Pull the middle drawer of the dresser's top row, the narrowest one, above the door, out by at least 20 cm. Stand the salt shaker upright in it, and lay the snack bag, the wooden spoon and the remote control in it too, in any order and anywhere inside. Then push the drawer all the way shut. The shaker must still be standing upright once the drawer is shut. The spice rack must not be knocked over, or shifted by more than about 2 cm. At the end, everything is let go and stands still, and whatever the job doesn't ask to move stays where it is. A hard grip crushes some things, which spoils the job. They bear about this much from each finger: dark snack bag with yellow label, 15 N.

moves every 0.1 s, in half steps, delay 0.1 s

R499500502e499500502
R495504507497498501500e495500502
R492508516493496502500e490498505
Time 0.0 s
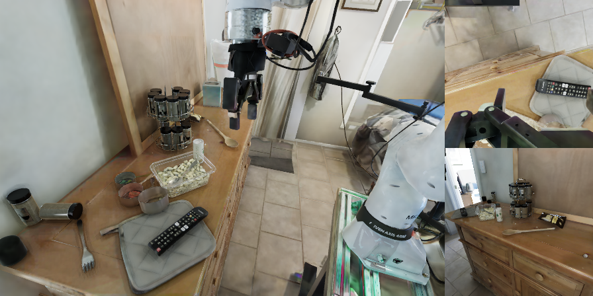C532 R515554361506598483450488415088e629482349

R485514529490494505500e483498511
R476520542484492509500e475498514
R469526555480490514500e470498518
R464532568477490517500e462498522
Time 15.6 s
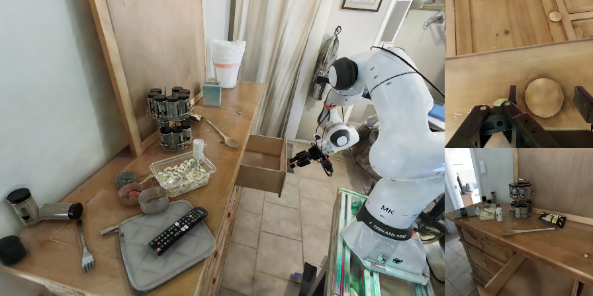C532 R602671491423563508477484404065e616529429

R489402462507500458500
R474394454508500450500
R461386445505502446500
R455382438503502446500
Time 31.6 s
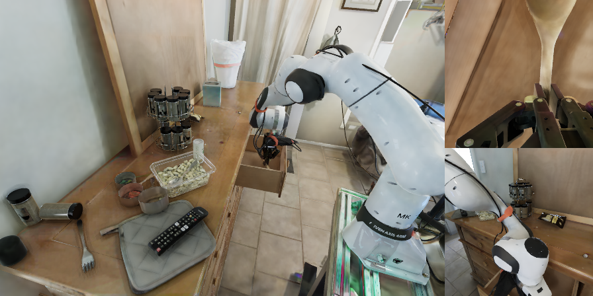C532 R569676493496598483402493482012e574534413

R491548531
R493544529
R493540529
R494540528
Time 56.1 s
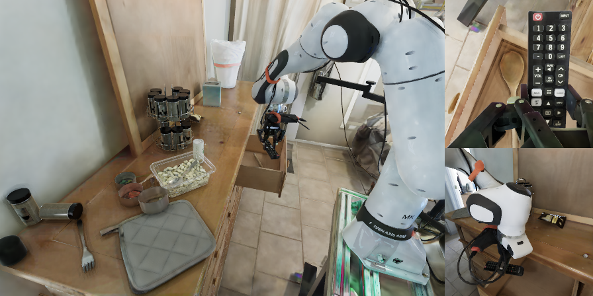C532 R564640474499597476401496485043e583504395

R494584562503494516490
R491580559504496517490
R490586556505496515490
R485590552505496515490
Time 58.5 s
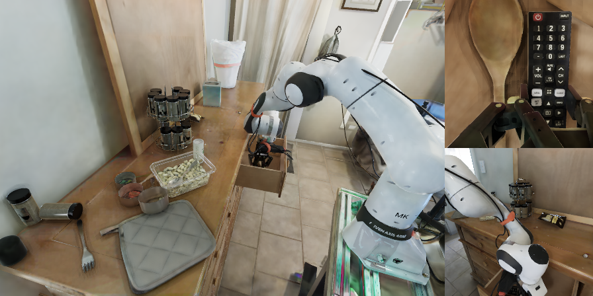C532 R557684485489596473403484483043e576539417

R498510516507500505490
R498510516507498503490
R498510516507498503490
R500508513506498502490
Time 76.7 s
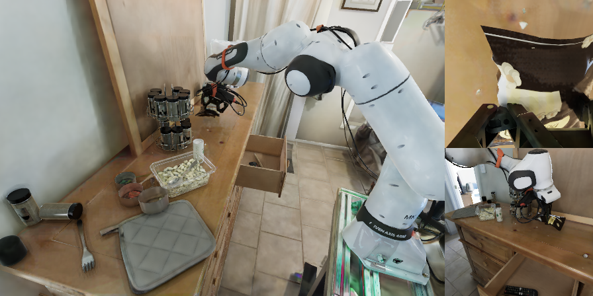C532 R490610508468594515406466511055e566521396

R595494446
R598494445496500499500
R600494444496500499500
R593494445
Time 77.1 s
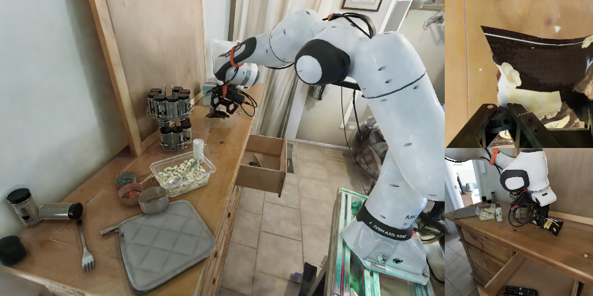C532 R502610504470594515406468514055e570513392

R596494442496500499500
R600494444497500497500
R593494445497500497500
R596494444497498497500
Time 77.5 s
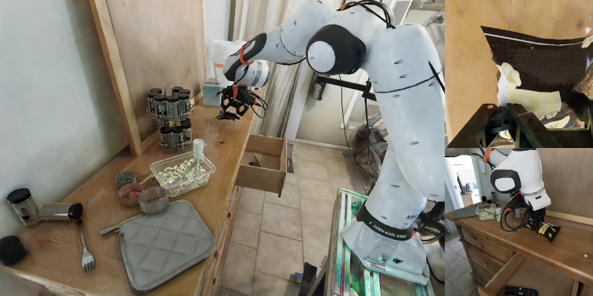C532 R517611500472595515406470519055e575506388

R600494444495498496500
R592494447
R595492446497498497500
R596492444497498497500
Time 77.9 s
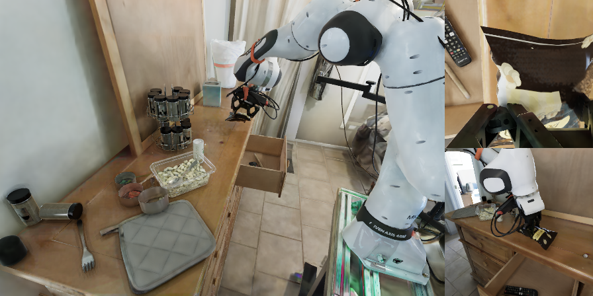C532 R529611497475596513406472521055e580501385

R587494445
R589498444496498499500
R593502445496498499500
R581502449
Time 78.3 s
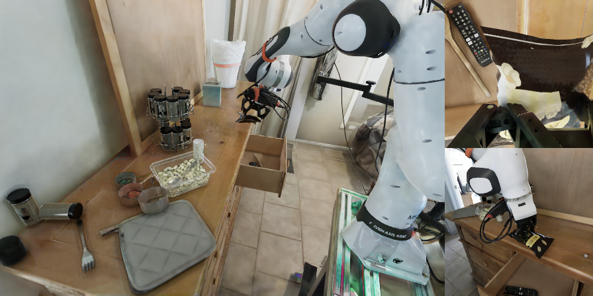C532 R542611493477597513406475525055e586496383

R578516450498496499500
R576528452498496499500
R559526456
R553542462
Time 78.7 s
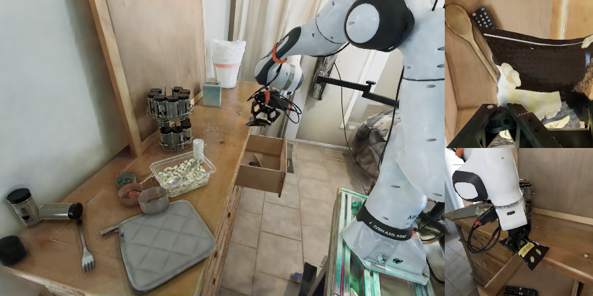C532 R552614490479597512407476527055e590494382

R549556467
R540554472
R537568480
R532580484
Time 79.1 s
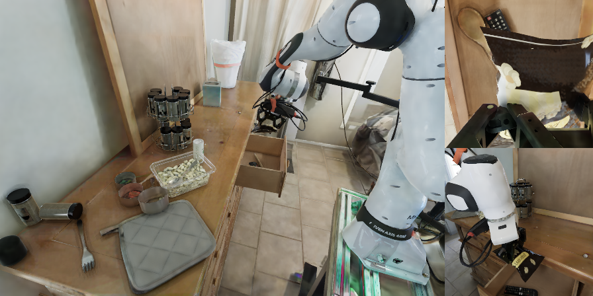C532 R559622487478597511407476526055e590494383

R526578488
R522588491
R520594493
R517586496
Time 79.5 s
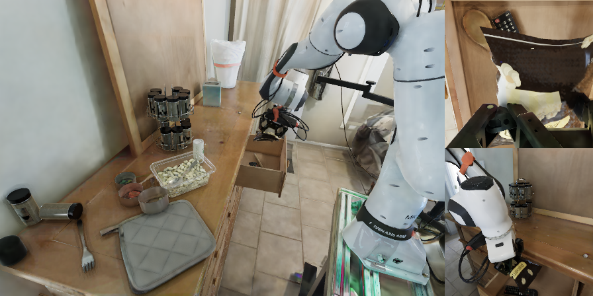C532 R562634485478597511407475526055e586498387

R511588500
R504590506
R499580508
R496586509
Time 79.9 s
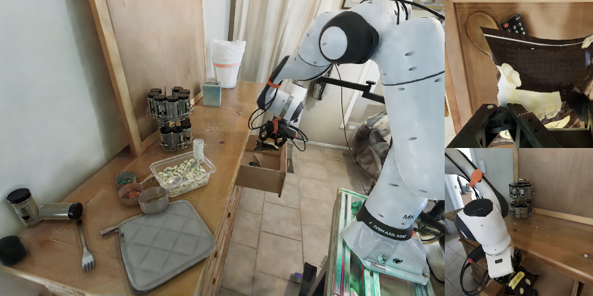C532 R563647484478597511407476526055e581505393

R491590512
R491582512
R489584513
R491578514
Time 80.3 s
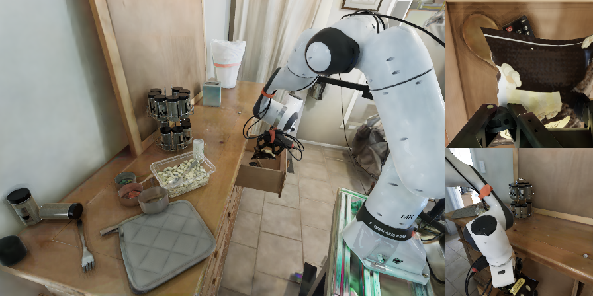C532 R562659484478597510407476526055e577512399

R491570514
R493550512
R493540512
R493532512
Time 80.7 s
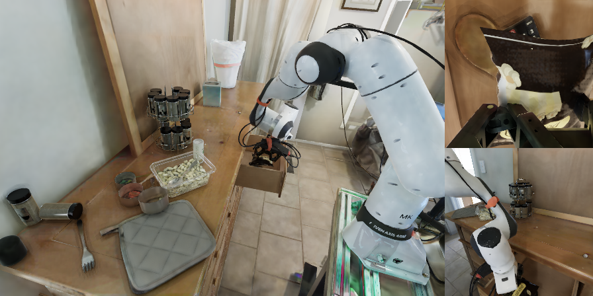C532 R561668485479597510406477526055e574519403

R494530511
R495528509
R496524509
R497520507
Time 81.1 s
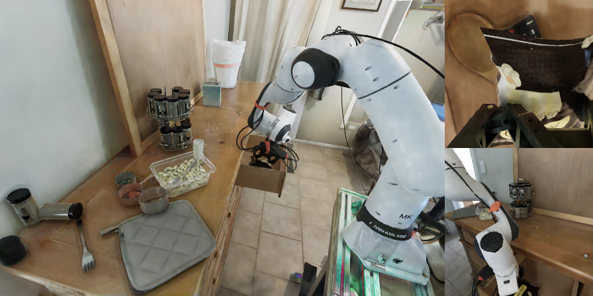C532 R560672485478597510406476526055e572522405

R499518508
R500520506
R500518504
R500514504
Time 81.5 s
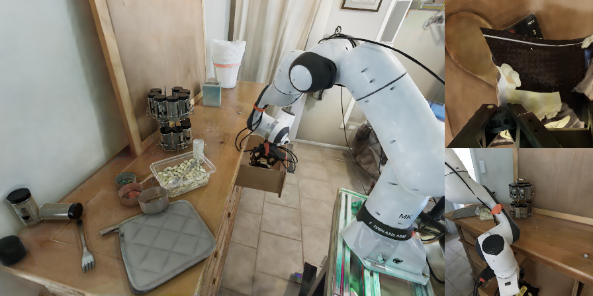C532 R559675486478597510406476526055e572524406

R502508505
R500502504
R500500504
R500500504
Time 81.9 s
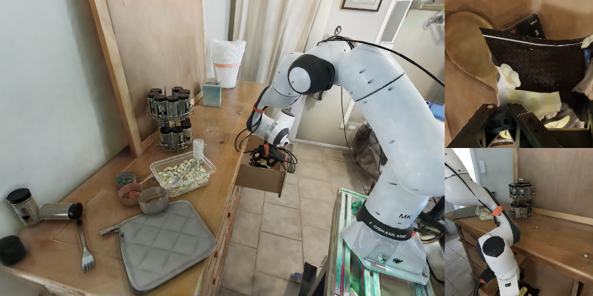C532 R559676486478597510406476526055e572526406

hold
hold
hold
hold
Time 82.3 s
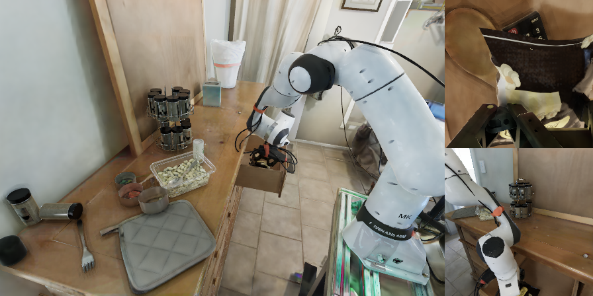C532 R560676486478597511406476524055e572526407

hold
R499496497
R499496497
R499496497500502500521
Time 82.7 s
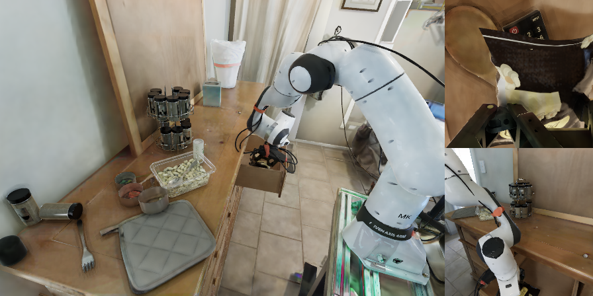C532 R560676486478597511406476524055e573526407

R499496497500502500521
R499496497500502500519
R499496497500500500509
R499496497
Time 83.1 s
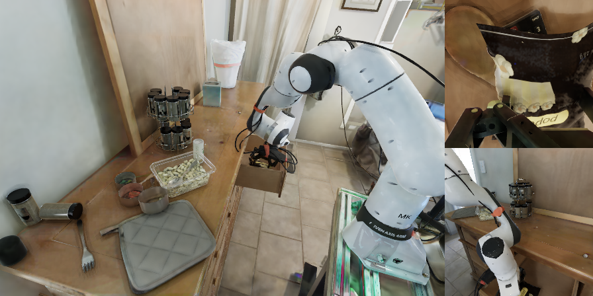C532 R560676487478597512406476524076e573526407

R499496497
R500498496
R501498496
R501500496
R502500494
R502500494
R504478495
R504456495
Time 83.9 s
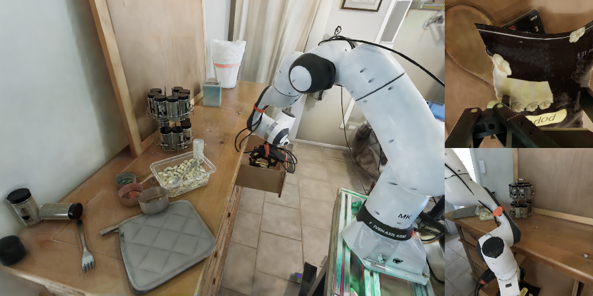C532 R559676487478597512406475524076e573524406

R513418494
R521388491
R523362483495498496500
R521348472493494497500
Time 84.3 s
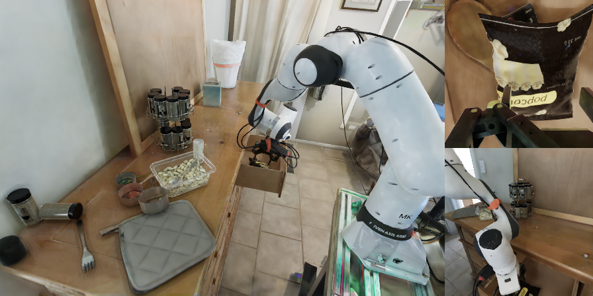C532 R561663488479597514405477523076e575517401

R514342463491490495500
R511342455490486492500
R500348449489482489500
R491354443488480487500
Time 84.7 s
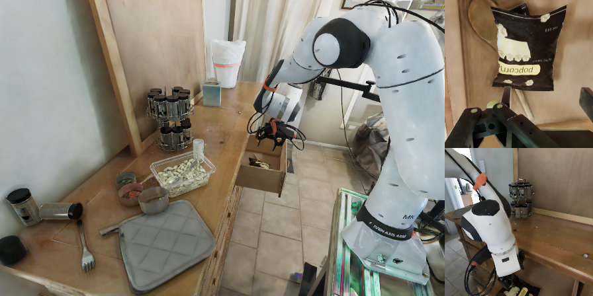C532 R563643487483598512403481517076e581504392

R481366437488480487500
R473378434490480488500
R465392427490482488500
R459402423490484488500
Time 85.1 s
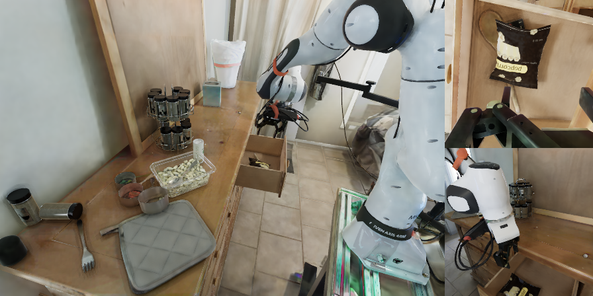C532 R558623480488599507401488505076e590493380

R452412418492486488493
R450416417493486489493
R448418416493488489492
R449418419493488489500
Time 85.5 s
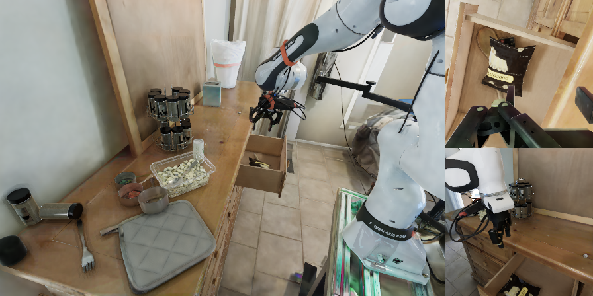C532 R549610468493600504400494495069e600487373

R450428428495492490495
R450436439495494490500
R462450458497498490500
R457460467499500491500
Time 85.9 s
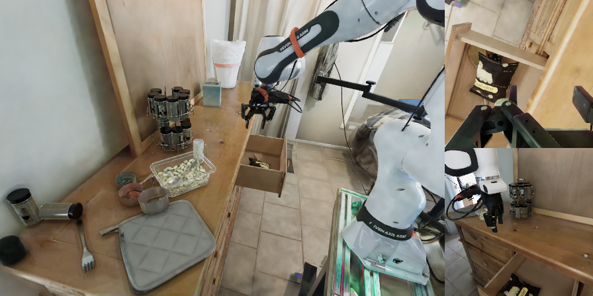C532 R538601455495600500401496488064e610484371

R449468470500500489500
R453472476502502490500
R445478475502504490500
R438484477502506490500
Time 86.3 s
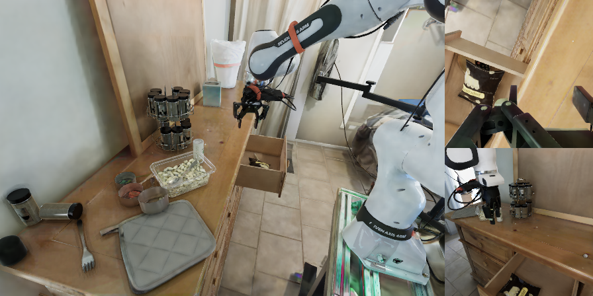C532 R528597447495600499401495485064e610484370

R442488483502506490500
R434492482502506488500
R429494480502506488500
R434494484502506488500
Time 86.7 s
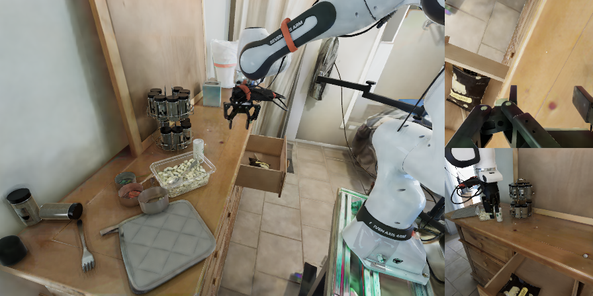C532 R520596441495600499401495485064e606485369

R428496481502506488500
R426496481502506488500
R432496483504508491500
R428496481504506491500
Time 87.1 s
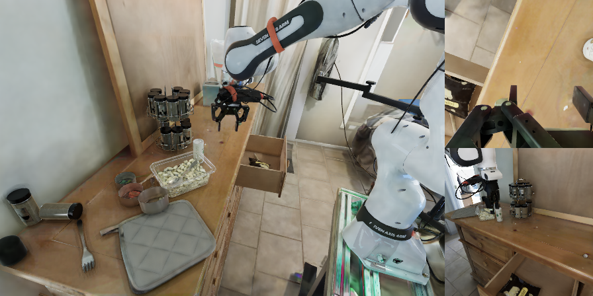C532 R508596435496600499401495485064e599486366

R425496478504506491500
R430496480502506490500
R434496484502506488500
R440498488502506488500
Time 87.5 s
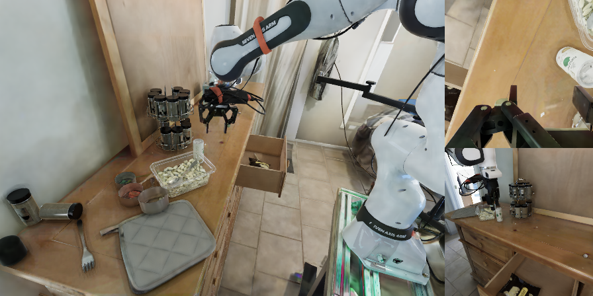C532 R498595429495600499401495485064e592488364

R447500493504506491500
R455500496504506491500
R467500498504506491500
R472500500502506490500
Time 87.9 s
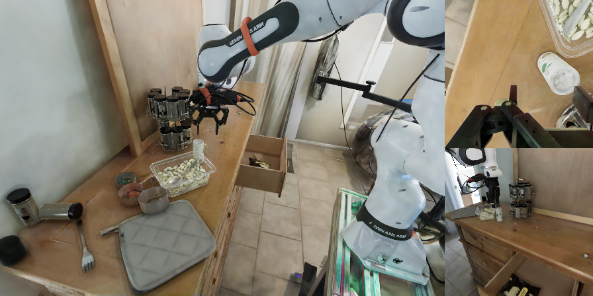C532 R490595426496600500401496485064e587490362

R476500502501506492500
R478500502501506492500
R478500502501506492500
R478500500501506492500
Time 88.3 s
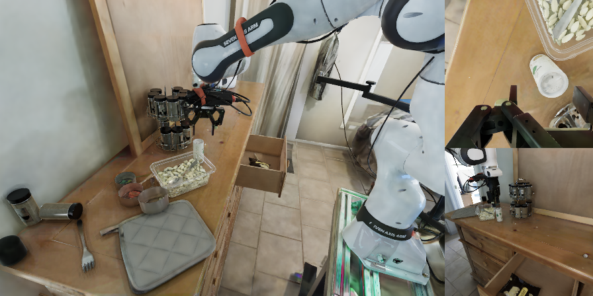C532 R487595424496600499401496485064e584492361

R480500501501506492500
R485500505501506492500
R491502507501506492500
R495502509503506493500
